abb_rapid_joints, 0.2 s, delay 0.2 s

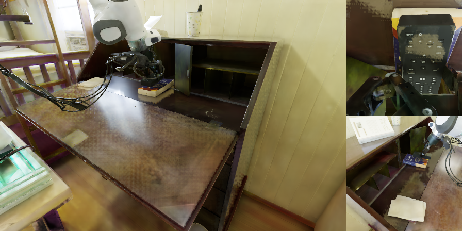R joints -46 21 33 -132 28 177 -52, 611 -152 77, 49 8 -87, -12 99 2, 58. Camera -6 -693 294, 73 50 -47, 56 -83 0
MoveAbsJ [-45.8,20.5,32.7,-131.8,28.3,176.6,-52.0], vmax, fine, tool0;
g_MoveTo 57.8;

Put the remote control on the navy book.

MoveAbsJ [-34.7,24.0,23.5,-125.7,24.0,177.1,-44.8], vmax, fine, tool0;
g_MoveTo 18.0;
